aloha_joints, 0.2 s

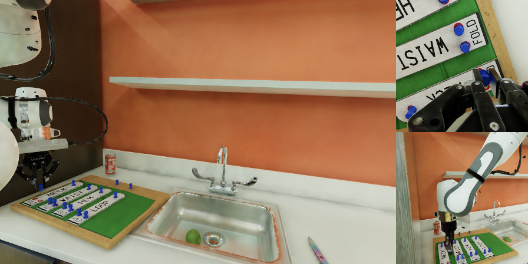R joints 24 18 19 -129 -11 144 -15, 395 360 200, 0 -3 -100, -90 44 -1, 13. Camera -78 -368 532, 95 28 -16, 29 -96 5
[0.412, 0.306, 0.325, -2.256, -0.197, 2.514, -0.259, 0.15]

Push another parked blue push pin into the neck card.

[0.414, 0.336, 0.329, -2.257, -0.185, 2.581, -0.255, 0.00]
